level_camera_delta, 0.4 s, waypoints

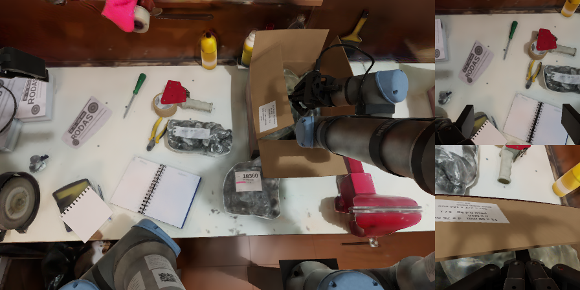R 243 648 488, -53 73 43, 11 -44 89, 0. L -334 325 284, -4 88 48, 100 2 4, 88. Camera 890, 1 90 44, 100 -2 0

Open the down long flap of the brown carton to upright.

R480482499499500500501
